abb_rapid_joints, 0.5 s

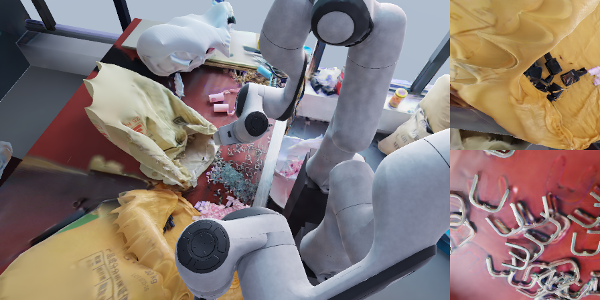R joints -11 10 3 -159 -106 155 22, 336 -207 51, 23 -44 -87, 88 47 0, 11. L joints 14 -33 21 -152 13 119 69, 299 361 312, 0 -1 -100, 2 -100 1, 78. Camera 248 471 1002, 11 -53 -84, -98 -20 0
T_ROB_R: MoveAbsJ [-11.2,9.8,2.9,-158.7,-106.0,154.9,21.7], vmax, fine, tool0;
T_ROB_R: g_MoveTo 10.8;
T_ROB_L: MoveAbsJ [13.6,-33.5,20.5,-151.9,12.6,119.3,68.7], vmax, fine, tool0;
T_ROB_L: g_MoveTo 78.0;

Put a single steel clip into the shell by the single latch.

T_ROB_R: MoveAbsJ [-11.8,14.7,2.9,-156.2,-115.9,156.3,32.9], vmax, fine, tool0;
T_ROB_R: g_MoveTo 12.2;
